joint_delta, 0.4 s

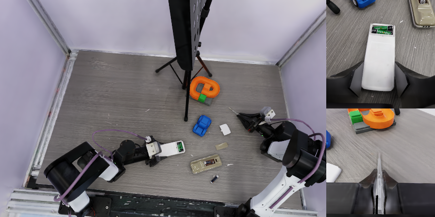R joints -26 129 47 67 -71 -15, 430 -339 20, 69 72 -8, 72 -70 1, 10. L joints -39 108 19 69 29 10, 238 13 19, 34 -89 -29, -93 -36 0, 56. Camera 61 6 892, 40 2 -92, 7 -100 1

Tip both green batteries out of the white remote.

R501502496507509513490 L505506496490486509460
